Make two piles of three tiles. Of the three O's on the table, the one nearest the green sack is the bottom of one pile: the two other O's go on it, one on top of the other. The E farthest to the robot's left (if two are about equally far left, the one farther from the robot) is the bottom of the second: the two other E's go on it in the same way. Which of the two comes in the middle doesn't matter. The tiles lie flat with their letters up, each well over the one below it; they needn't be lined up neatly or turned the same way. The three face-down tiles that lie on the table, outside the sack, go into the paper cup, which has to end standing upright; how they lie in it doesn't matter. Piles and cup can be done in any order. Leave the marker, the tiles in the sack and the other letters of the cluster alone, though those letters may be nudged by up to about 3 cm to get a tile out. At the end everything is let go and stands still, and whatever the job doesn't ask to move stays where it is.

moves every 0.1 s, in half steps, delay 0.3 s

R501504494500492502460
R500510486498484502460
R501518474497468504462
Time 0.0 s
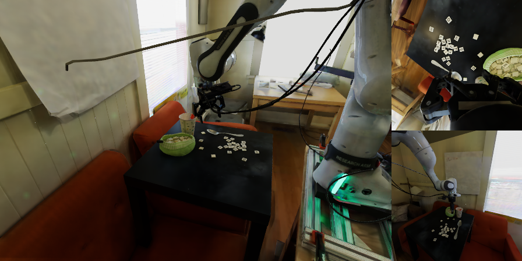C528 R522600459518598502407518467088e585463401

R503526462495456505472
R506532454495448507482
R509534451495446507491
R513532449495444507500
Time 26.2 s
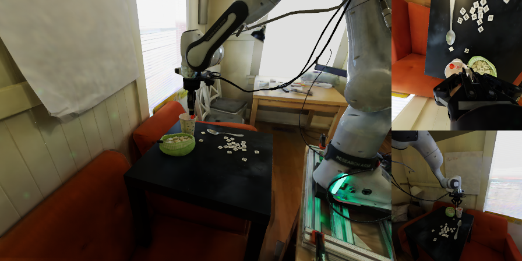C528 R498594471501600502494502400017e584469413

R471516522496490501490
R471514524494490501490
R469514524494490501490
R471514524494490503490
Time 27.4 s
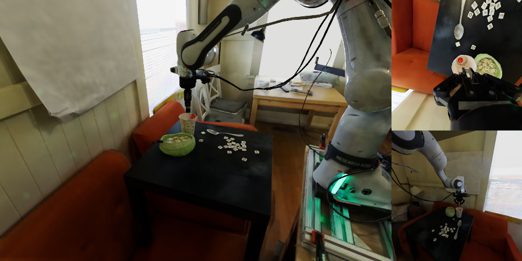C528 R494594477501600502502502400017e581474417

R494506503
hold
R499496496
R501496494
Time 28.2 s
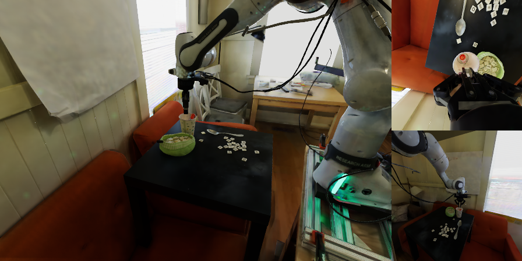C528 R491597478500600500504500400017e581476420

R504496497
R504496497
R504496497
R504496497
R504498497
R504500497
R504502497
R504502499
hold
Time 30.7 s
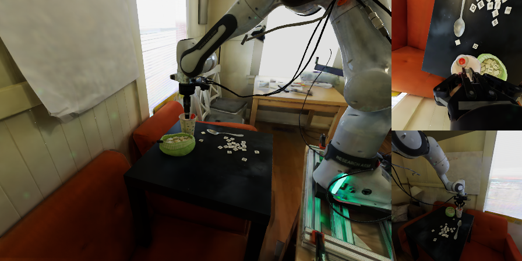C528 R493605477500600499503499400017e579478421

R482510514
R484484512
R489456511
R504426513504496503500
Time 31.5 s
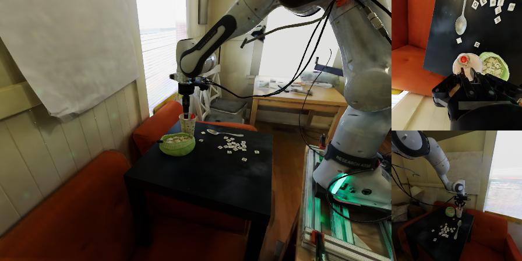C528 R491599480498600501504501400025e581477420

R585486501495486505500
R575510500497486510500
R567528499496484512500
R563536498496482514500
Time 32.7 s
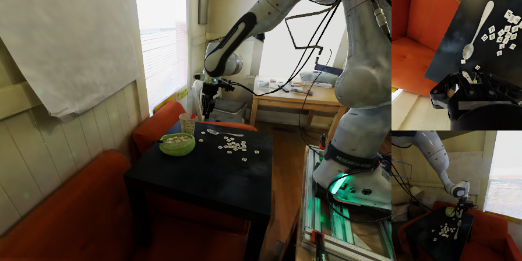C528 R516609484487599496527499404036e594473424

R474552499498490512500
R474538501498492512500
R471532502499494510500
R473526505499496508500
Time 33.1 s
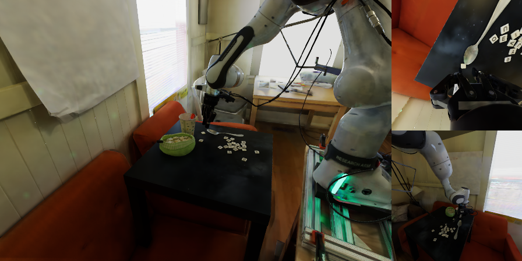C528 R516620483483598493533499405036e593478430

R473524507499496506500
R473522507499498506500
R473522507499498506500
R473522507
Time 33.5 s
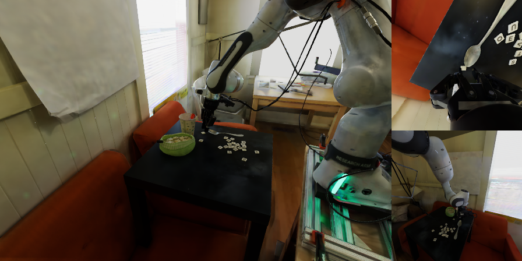C528 R515624483482598493534499406036e592481433

R475520505
R475516505
R477512505
R477508507
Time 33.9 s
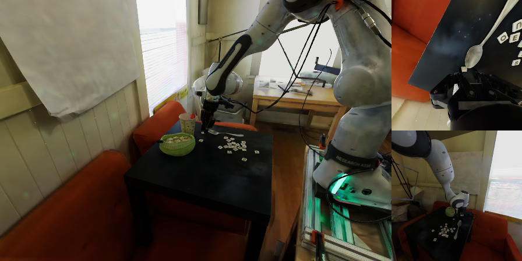C528 R515626483481598492534499406036e592483434

R477506507
R479506507
R481506504
R488506502
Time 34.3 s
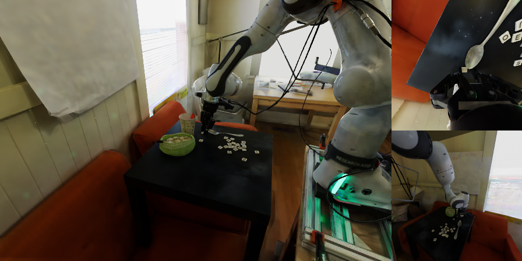C528 R514627483481598492534499406036e592484435

R496504503
hold
hold
R504496501
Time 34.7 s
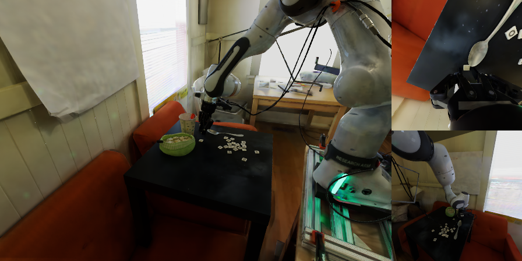C528 R512628483479598492535500406036e591485436

R504496499
R504498499
R503498496
R503498496
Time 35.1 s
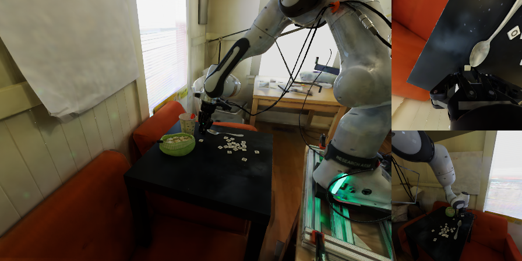C528 R512628484479598492535500406036e591486436

R503498496
R503498496
R503498496
R504500497
R504500497
R504500497
R503498496
R502498498
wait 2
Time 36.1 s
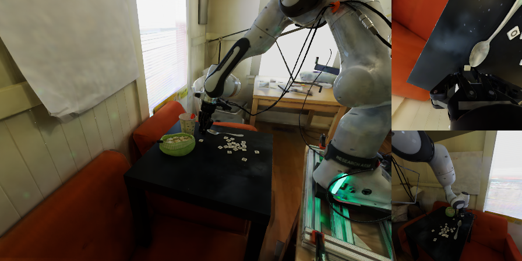C528 R512628483479598492535500406036e591486436

hold
R502498500500500500464
R502498500500500500464
R502498500500500500467
R500496500500500500478
R500496498500500500483
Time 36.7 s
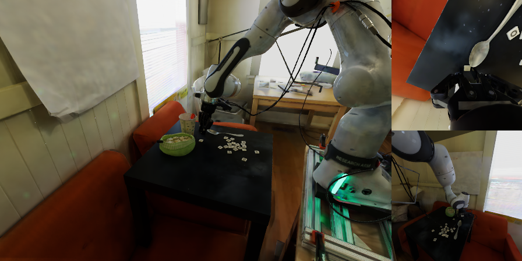C528 R512628483479598492535500406022e592486436

R500496498500500500483
R504486501500500498483
R506476501
R507446505501504496490
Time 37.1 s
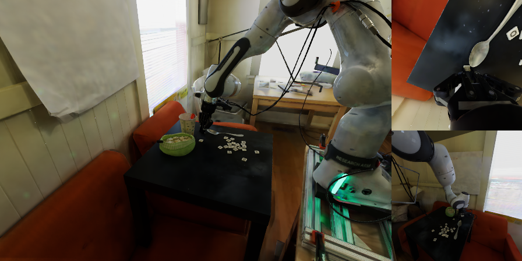C528 R512628483479597492535500406017e592485436

R511420506501508494490
R511386508500514488490
R511362510500520484490
R497350504500524482490
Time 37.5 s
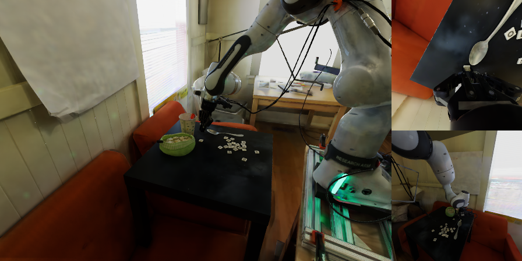C528 R512623485479598494534501406017e593481433

R482350498500526482490
R454390482500526482490
R431430475500524484490
R421468471500520484490
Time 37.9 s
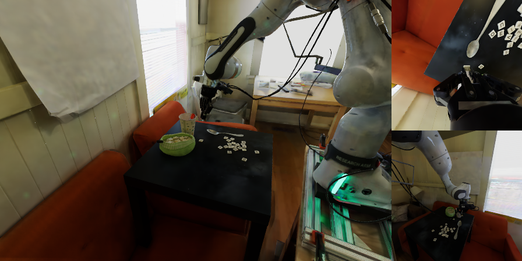C528 R512602486485599497525500403017e594473425

R438494484500514488490
R445508491499514490490
R450514499499514490490
R449518501499514490490
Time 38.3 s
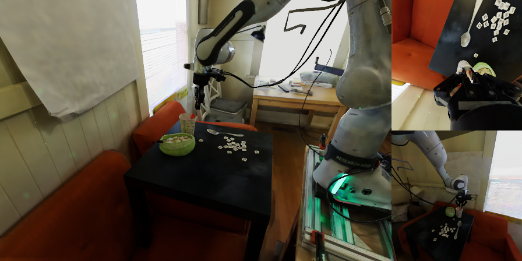C528 R503592480492600499516500401017e591469418

R449518501499512492490
R451516502499510492490
R461514505499508492490
R467518508499508492490
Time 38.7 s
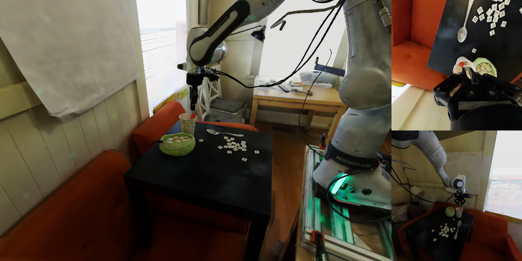C528 R498592478495600500510500401017e587470417

R471520508499508494490
R473524508499508494490
R473526507499508494490
R475526507499508492490
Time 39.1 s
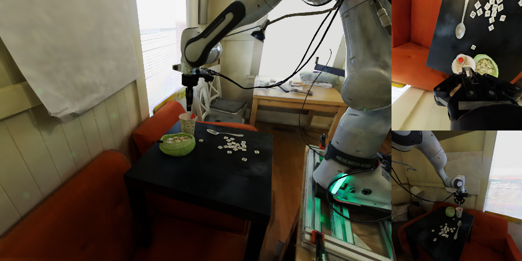C528 R494593477497600500507500400017e585472418

R477522507499506494490
R481518508499504494490
R485514510
R487512510
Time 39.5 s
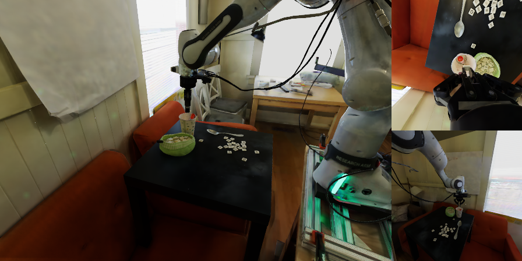C528 R493594476498600500504500400017e583473418

R487512510
R487512508
R485510508
R487508506
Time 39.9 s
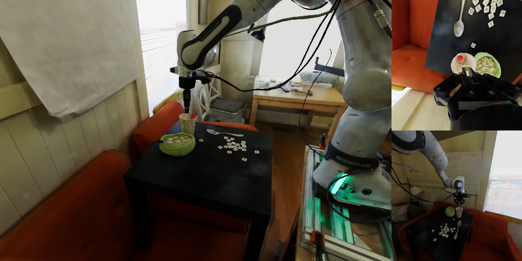C528 R493595477499600500504500400017e582474419

R493502505
R497498504
R502496502
R504496501
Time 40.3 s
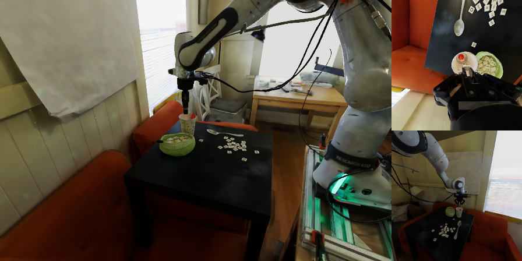C528 R491597477501600500503500400017e580476419

R504498499
R504498497
R504498497
R504498497
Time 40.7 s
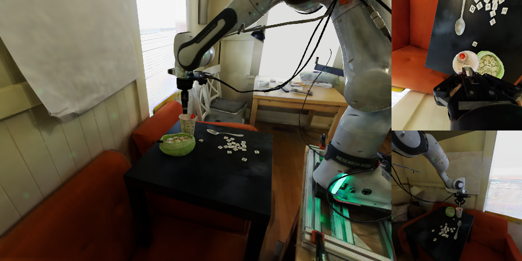C528 R491597478501600500503500400017e580477419

R504498497
R504498497
R504498497
R504498497
R504498497
R504498497
R502498498
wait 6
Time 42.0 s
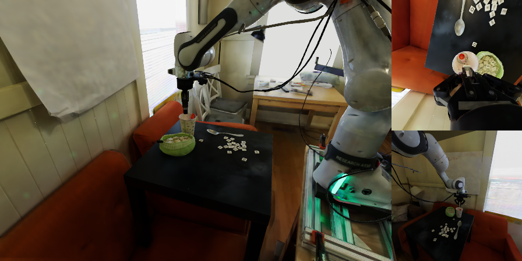C528 R491596478501600500503500400017e580476419

R496514501
R492528501
R492542503
R489554505
R485554506
R485548510
R485534510503502504514
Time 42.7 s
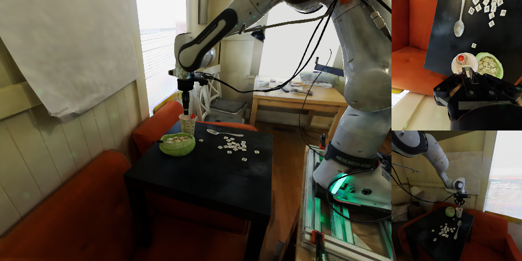C528 R492599477502600499503499400017e580477420

R484524512503502504511
R484516512503502504511
R484512512
R489496509
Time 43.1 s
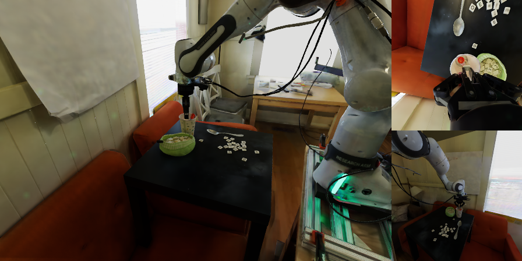C528 R492603476502600499504499400025e579479421

R491480507
R512456504502506502500
R530432500502510502500
R561446494500516500500
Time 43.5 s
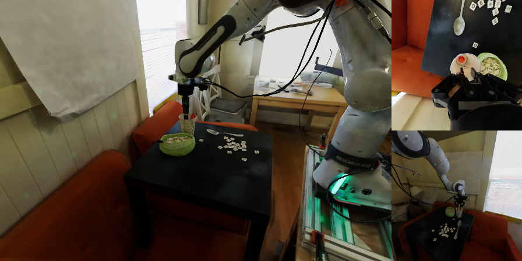C528 R491603477501600499504499400028e579478421

R587470483498520500500
R598494475496522499500
R596520472496524501500
R590534474497526504500
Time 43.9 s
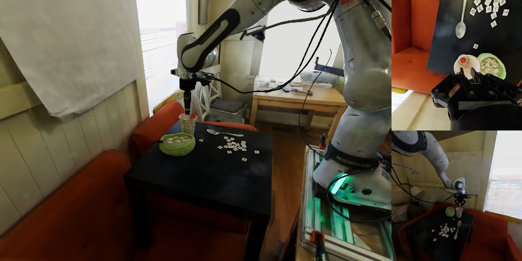C528 R497596479501600501499501400028e583474418

R578538476499524504500
R574542477499524506500
R573542479499524506500
R567538483499524506500
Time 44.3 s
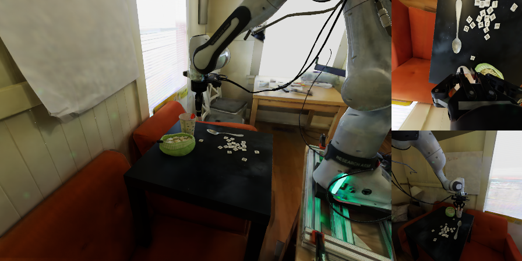C528 R511601476502600500488501401028e588469416

R569538485499524504500
R570538487499526504500
R564534488499524504500
R564538488501526504500
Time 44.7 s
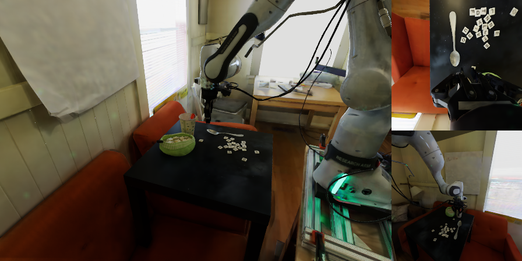C528 R522609474502600500478500402028e590468416

R562538488501526504500
R554534489501524504500
R543534492501520504500
R531532496501518504500
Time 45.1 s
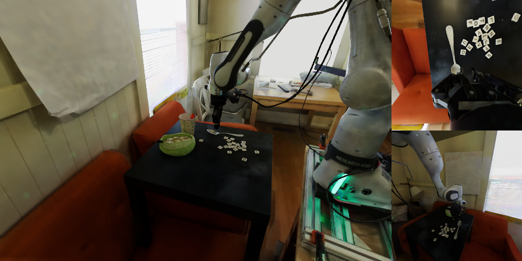C528 R533616473502600500468501405028e592468417

R520530501499514504500
R510526503499512504500
R499528506499508504500
R493528507499506504500
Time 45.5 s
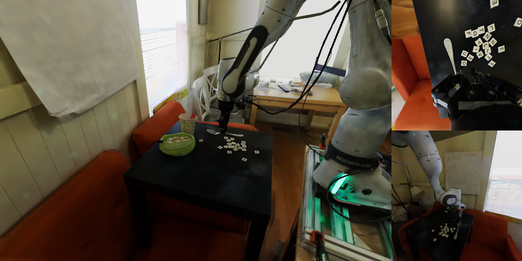C528 R541621471502600500461501408028e592468417

R491528507501506504500
R489528509501504504500
R489526509
R489526509
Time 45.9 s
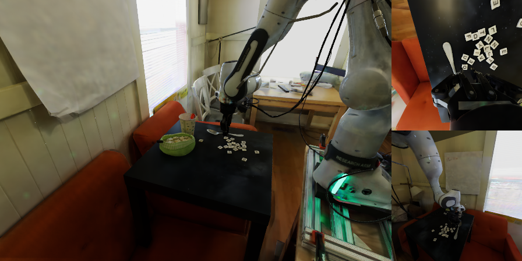C528 R542624470501600500459500409028e592469419

R489522509
R489518511
R488514513
R488510513
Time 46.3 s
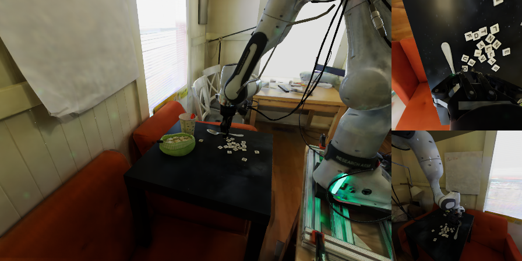C528 R542626470501600500458500409028e591470420

R488508513
R488508513
R488508513
R489508511
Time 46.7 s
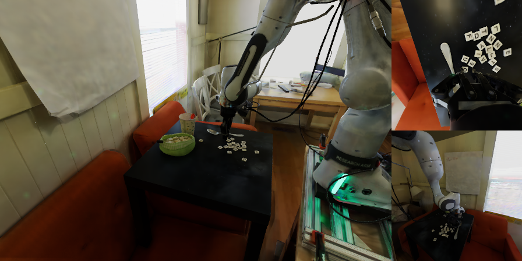C528 R542627470501600499458500409028e591471421

R489506509
R491504507
R496502503
hold
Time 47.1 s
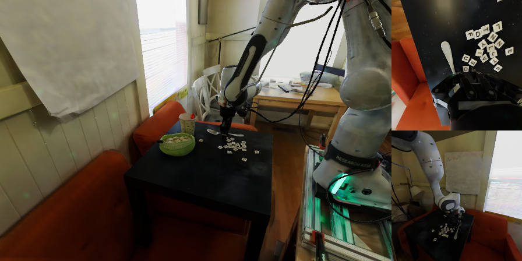C528 R541628471500600500458500409028e590472421

hold
hold
hold
R502498498498500500473
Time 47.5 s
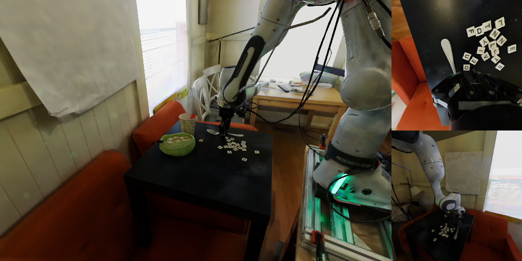C528 R540628472500600500457500409028e589472422

R502498498498500500473
R500498498500500500476
R500498498500498500483
R500498498500498500483
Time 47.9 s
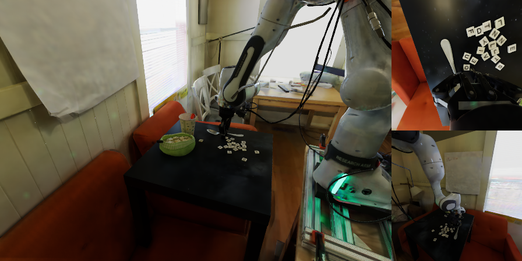C528 R540628472500600500457500410017e589472422

R502498498500498500483
R502486498
R502474498
R485460494
R471448490498496500490
R446454481498492498490
R425464476496492497490
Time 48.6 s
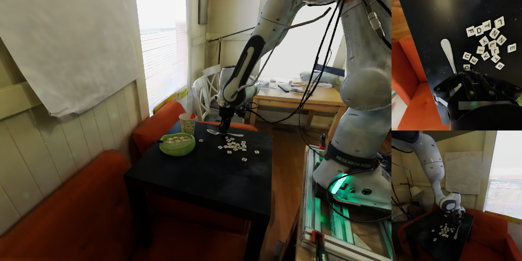C528 R540627472499600501457501410017e589472421

R428478478496492497490
R422488478496494497490
R418498479499496496490
R425504484
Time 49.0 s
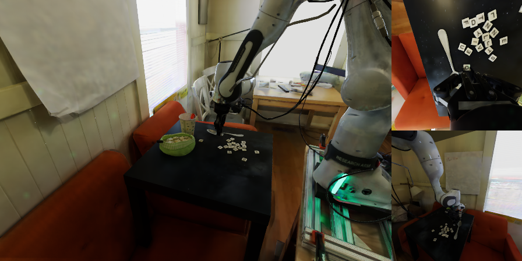C528 R530622470499600501462500408017e588470418

R427510484497498496490
R435514489497496496490
R444514495
R454514498
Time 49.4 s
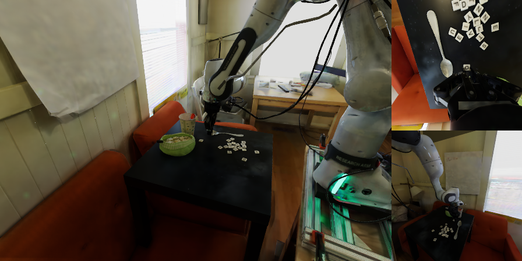C528 R519620466498600501465500406017e584472417

R466518500499500496490
R474522499
R480524499499500496490
R484524500
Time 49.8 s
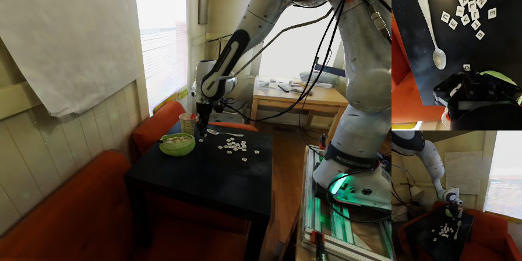C528 R511621465498600500467500406017e580475417

R488520502
R492520503
R496522503
R499520504
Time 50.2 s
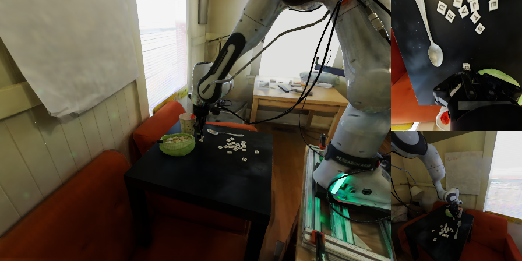C528 R508624465498600500468499405017e578477418

R501516504
R501512504
R501508506
R501506506
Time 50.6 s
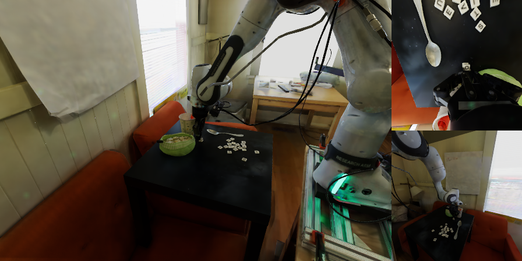C528 R508626464498600499468498405017e577478419

R501506506
R501506504
R502504502
hold
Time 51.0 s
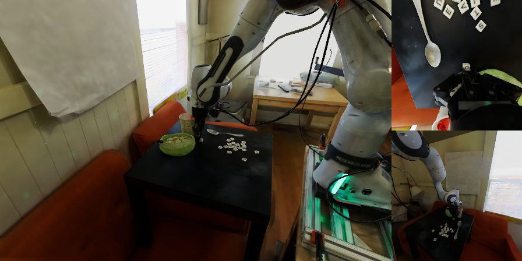C528 R507626465499600499468499405017e577479420

hold
hold
hold
hold
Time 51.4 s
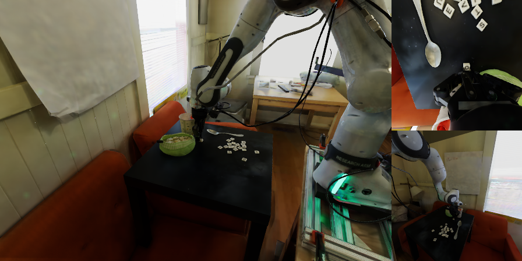C528 R507627465500600500467500406017e577480420

hold
R502500500500498500518
R502500500500498500518
R500498500500498500518
